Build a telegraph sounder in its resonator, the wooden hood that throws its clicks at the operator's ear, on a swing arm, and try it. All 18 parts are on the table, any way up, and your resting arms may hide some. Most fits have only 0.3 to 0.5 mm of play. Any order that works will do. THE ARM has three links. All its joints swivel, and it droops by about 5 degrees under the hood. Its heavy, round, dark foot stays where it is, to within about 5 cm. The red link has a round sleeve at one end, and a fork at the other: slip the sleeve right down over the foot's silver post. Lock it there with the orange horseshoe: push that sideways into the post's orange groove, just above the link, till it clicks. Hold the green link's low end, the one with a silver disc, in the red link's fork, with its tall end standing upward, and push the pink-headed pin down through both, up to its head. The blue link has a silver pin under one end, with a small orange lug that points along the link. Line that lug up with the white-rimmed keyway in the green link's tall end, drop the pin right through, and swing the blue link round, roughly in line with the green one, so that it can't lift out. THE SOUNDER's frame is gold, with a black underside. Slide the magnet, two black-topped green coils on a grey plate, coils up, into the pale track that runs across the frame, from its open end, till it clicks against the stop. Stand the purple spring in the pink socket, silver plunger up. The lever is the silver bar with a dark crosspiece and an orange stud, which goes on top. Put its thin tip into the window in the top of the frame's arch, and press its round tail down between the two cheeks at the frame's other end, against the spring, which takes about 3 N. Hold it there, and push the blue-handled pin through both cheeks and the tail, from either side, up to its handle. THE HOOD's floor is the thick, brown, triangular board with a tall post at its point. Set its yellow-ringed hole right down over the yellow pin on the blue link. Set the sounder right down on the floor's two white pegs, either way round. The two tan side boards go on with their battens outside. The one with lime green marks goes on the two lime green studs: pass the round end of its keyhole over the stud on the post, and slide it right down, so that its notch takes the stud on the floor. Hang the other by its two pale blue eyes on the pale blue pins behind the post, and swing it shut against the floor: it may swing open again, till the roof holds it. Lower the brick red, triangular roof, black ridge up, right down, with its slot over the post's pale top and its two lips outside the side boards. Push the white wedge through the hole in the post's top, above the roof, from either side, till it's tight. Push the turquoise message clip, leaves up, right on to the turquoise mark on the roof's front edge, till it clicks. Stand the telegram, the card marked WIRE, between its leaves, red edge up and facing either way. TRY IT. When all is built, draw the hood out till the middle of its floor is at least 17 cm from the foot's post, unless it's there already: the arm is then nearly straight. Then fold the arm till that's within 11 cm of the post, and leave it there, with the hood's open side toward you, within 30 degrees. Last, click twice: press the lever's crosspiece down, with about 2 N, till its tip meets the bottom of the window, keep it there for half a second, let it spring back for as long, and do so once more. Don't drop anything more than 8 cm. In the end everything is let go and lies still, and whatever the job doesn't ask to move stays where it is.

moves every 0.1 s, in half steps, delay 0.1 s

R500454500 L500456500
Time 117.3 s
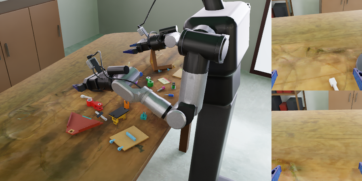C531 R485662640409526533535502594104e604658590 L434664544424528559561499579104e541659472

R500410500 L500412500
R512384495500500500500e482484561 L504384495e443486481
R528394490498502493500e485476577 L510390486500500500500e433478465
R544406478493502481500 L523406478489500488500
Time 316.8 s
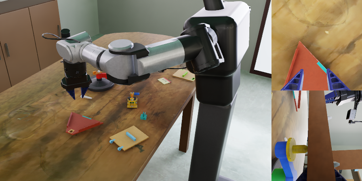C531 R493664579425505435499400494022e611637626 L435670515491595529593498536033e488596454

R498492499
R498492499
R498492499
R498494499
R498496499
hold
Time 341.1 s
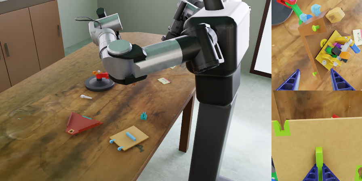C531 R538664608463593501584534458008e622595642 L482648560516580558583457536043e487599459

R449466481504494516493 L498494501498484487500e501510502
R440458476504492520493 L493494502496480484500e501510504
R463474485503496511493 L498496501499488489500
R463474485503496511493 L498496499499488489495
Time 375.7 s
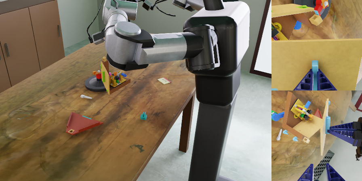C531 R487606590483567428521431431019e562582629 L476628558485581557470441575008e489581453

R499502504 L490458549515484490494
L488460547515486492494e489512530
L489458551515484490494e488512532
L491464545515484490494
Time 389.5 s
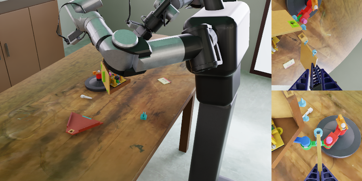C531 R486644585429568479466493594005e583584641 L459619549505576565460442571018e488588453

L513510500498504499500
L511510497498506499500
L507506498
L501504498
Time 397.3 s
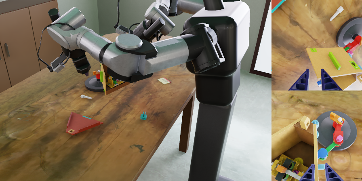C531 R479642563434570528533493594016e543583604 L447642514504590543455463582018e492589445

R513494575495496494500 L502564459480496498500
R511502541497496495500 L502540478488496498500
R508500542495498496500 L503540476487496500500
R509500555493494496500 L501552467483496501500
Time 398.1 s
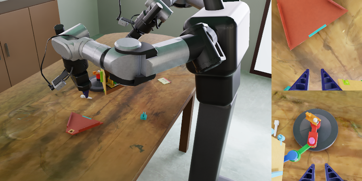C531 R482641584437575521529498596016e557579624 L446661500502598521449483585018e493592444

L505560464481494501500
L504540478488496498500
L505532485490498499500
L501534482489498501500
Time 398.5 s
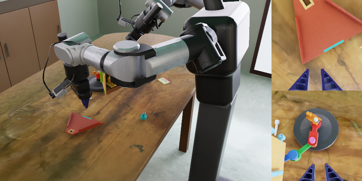C531 R482641584437575521529498596016e557579624 L446670494501599510446492584018e492594444

L505532485492498500500
L504526487492498500500
L503522488494500500500
L504518493496500499500
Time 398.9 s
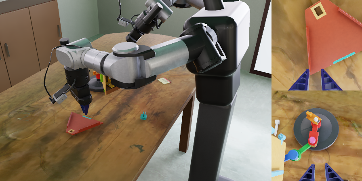C531 R482641584437575521529498596016e557579624 L446675490500600504445497583018e492595445

L504516495496500499500e499516502
L502516494496498499500
L504516495496498499500
L502514492
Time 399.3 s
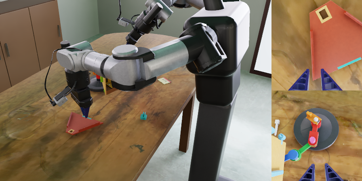C531 R482641584437575521529498596016e557579624 L446677489500600501444499583018e492597445

L503512497
L502506499
L502504501
L504504501
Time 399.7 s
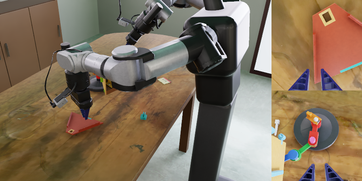C531 R482641584437575521529498596016e557579624 L446679488500600501444500583018e492598446

L503504503
L501502502
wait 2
L502520501
L504534501498500501500
L504532499
L504524501
L500522500
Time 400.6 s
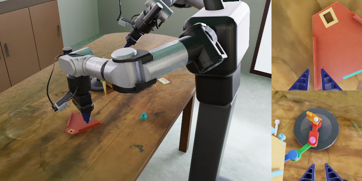C531 R482641584437575521529498596016e557579624 L447684489500600500444500583018e492600446

L501520498
L502516501
L501516498
L500516500
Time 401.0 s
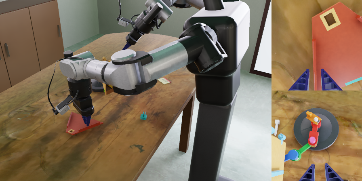C531 R482641584437575521529498596016e557579624 L447688489500600500444500583018e492602447

L501516498
L500512500
L501506498
hold
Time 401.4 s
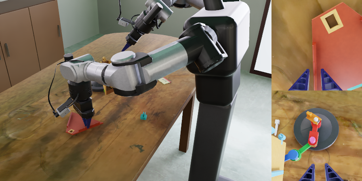C531 R482641584437575521529498596016e557579624 L447690489500600500444500583018e492603447

L500502500500500500483
L500500500500500500483
L500500500500500500494
hold
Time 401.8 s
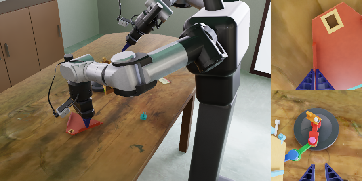C531 R482641584437575521529498596016e558579625 L447690489500600500444500583004e492603447

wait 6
R491482502508490509500
R480466503515478519500
R478458504518476522506 L500476500
R480460504519476520506 L500452500
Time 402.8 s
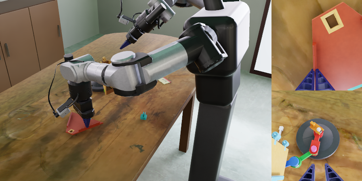C531 R478635584427565519517492598018e560578626 L448689488501600499444501583004e492602447

R482466503517480520507 L496432505507500498497
R486472504514486517500 L500428508512498495497
R489476501512486514500 L496426505514496496497
R488474505514488515500 L502432521514498496497
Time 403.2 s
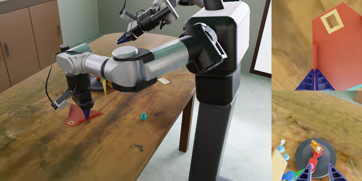C531 R475628584416553515506482598025e563577629 L448675490504600506443497582004e493597445

R488478505515488513500 L508438538516496494497
R489478503515488513500 L514440546517496492497
R493486504510494509500e508510509 L507462525509498497497
R493486504510494509506e506512508 L507464531511498497497
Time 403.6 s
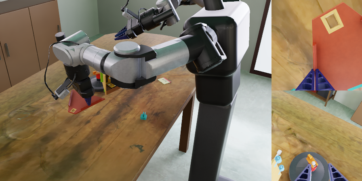C531 R472624585411544513501473596025e564577630 L450665497508598516442492581004e493594444

R489478503512490514506 L516456544514498494497
R489476503514490515500 L516448553516498494497
R494490505508494507500 L511468534509498497497
R493486502510494509500 L512470537510498495497
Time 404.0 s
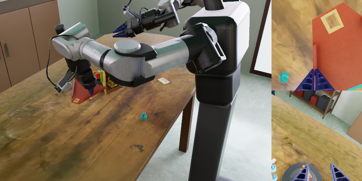C531 R470619585407535510497465594030e566579631 L453657505511596525440487579004e492593445

R489478503514492515500 L517460549515498492497
R489478501514492515500 L517450555517498492497
R493488502510496507500 L511468534509498497497
R494488498510496507506 L512468537511498497497
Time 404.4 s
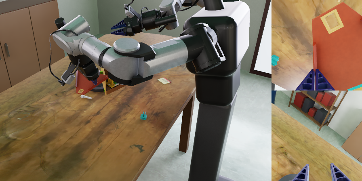C531 R468615585404525508496456590030e566579632 L456650514516593534438483576004e491592447

R491478495514492515506 L517458549514498494497
R490476493516492515500 L519450556517498492497
R497492497510496507500 L513468535512498495497
R501494490510496509500e494520500 L511468534512498495497
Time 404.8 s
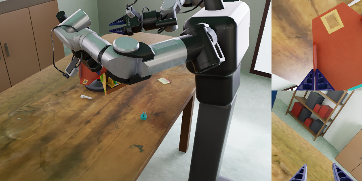C531 R466610583401515505497447585036e566581632 L460642522519588543435479573004e490592449

R503494482514496515500e490530497 L517458549515498492497
R505498476516494515500 L518450558517498492497
R504502487510496509500 L510466536510498495497
R508510488510498509506 L511468534510498495497
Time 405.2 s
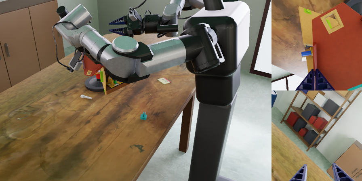C531 R467609580400505503499439579036e564585631 L463635531523583551433476570004e489592451

R511510483514496515506 L517458547514498494497
R515520477517496513500 L519450556517498492497
R510514488510498507500 L512466537510500495497
R508514488510498509500 L512466537512498495497
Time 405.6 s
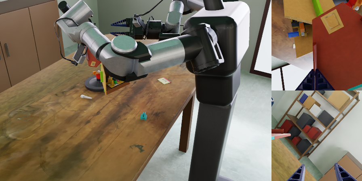C531 R469611575400495500503432573041e561591629 L466628540526577558431473567004e488592453

R511510484514498517500 L517458547515498492497
R513522483515498513500 L521454550515500492497
R507516490510500507500 L513466535510498495497
R506512493508500507507 L508472529509498497497
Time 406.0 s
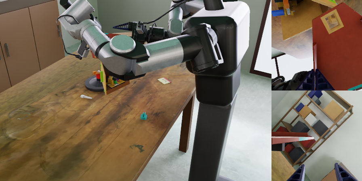C531 R471613572401485497509426567041e559596627 L469620548529570565428471563004e487593456

R507506492509500511507 L510472530509500497498
R506512493508500509500e500532494 L510474528507500496497
R504510495507500506500e503530497 L508478523507498496497
R503508497505502504500 L507480519507498498497
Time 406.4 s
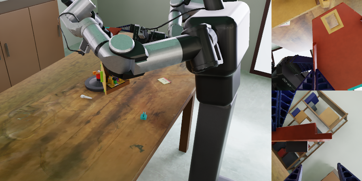C531 R473614570402479496514423563048e559600626 L471616554530566569427470561004e487593458

R504502495505500504500 L506484514505500497497
R503504497 L507488512
R502506499503500503500 L505488512503500497497
R501504498505502506500e506524500 L505486512
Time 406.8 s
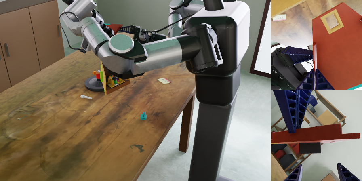C531 R473614569403476495516422561048e559603625 L472614556532564570427470561004e486593459

R501506498e508526500 L505486512504500499497
R500504500 L502490509
L503496503
L501498502
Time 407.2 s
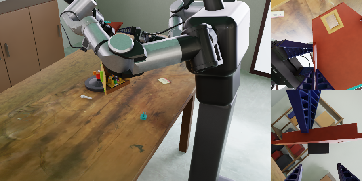C531 R474615569403475496517422560048e559606625 L472613558532563571426469560004e486593460

L500496500
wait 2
R484496499
R471494500
R473492498
R477494499499502502500
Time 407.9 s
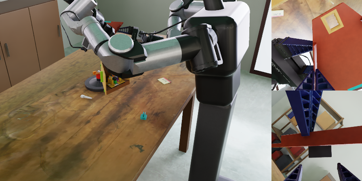C531 R469614569403475496517421559048e558605624 L473612558532562571426469560004e486593460

R480494498
R482494499
R486494498
R486496498
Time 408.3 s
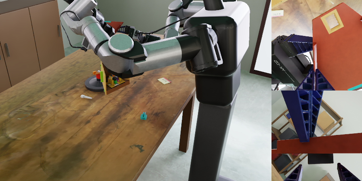C531 R466613568403475497519422559048e557605623 L473612558532562571426469560004e486593460

R486496498
R485494500
R490494499
R494496498
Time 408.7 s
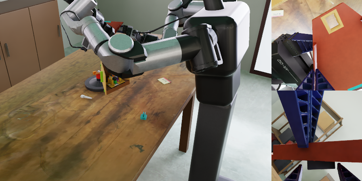C531 R463612568403475497519422559048e556604622 L473612558532562571426469560004e486593460

hold
R499500498500500500460
R501500498500500500460
R501500498500500500465
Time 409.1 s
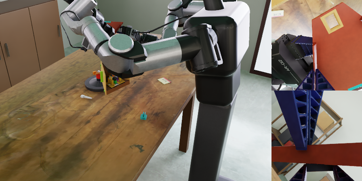C531 R463612568403475497519422559036e556604622 L472612558532562571426469560004e486593460

R500500500500500500465
R500500500500500500465
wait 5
L502500501
L502500501500500500514
L502500499500500500511
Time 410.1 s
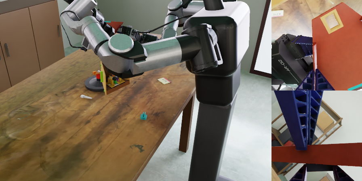C531 R463612568403474497519422559036e556604622 L473612558532562572426469560006e486593460

L501502498500500500507
hold
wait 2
L492488485
L486476471
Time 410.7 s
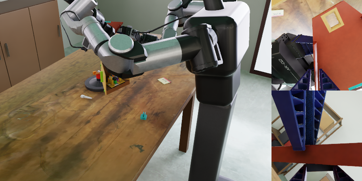C531 R463612568403475497519422559036e556604622 L472612557532562571426469560014e486593459

L482466468
L486464469
R501504496511498497490 L490448478496494505500
R502508492525498493490 L493434488492488512500
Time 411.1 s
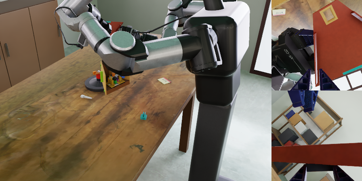C531 R463613568403476495517420557036e555603622 L469604550530563571425469559014e487588458

R503506497523500494490 L498442493494490513500
R504504495523500494490 L501444496494490515500
R502506494529498494490 L501438498490486518500
R502502494524498497490 L502442501493490517500
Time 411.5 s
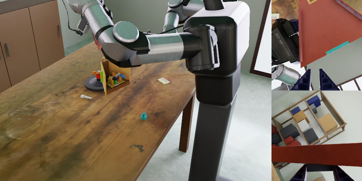C531 R464614566402482490513410541036e555599623 L468590549515570570423464553014e488579457

R503506497525498495490 L502444501491490516500
R504508495529498494490 L500436500489486517500
R501504496522498496490e510494509 L501440502493490517500
R502506494526496495490e511496512 L501472502496496507500
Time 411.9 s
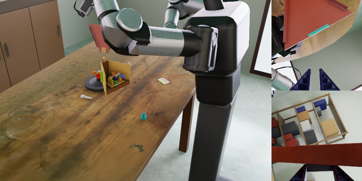C531 R464616565402488486509403524036e556594624 L468578549501575566424458549014e489571460

R503508497533496495490 L502496501
R504506495537494494490
R504508493537494494490 Le507490492
R504508493537492496490e511484512 Le507488490
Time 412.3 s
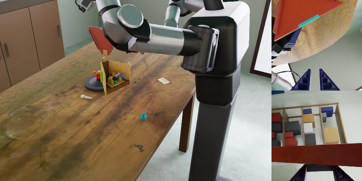C531 R465618563402496480504400498036e558590626 L469578550501576565423459549014e490569461

R505510491537492496490e515490513
R504508495535492496490
R503506490536490498490
R502506494538490499490
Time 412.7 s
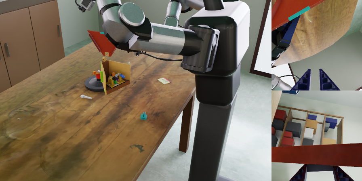C531 R466620561404505473503404471036e560586627 L468578549500576565423459549014e490568460

R504510495536488498490e517488513
R504508495535488500490e520496516
R503510497534488500490
R502506492534486500490 Le507490492
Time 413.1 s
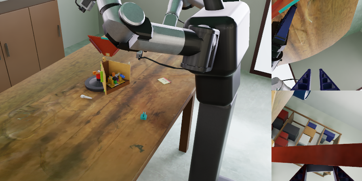C531 R467623559407515466506415447036e562582629 L468578549500576565423459549014e490568460

R501506496535486500490 Le507490492
R501508496535486502490e514492510
R501508496535486502490e517500513
R501508496533484501490
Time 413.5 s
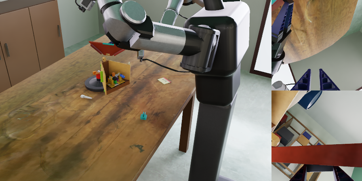C531 R467626557411524461513432428036e564577629 L468578549500576565423458549014e491567459

R502504494532482503490
R501506498534482504490
R501508496534482504490e510488503
R501506498532482505490e511496505
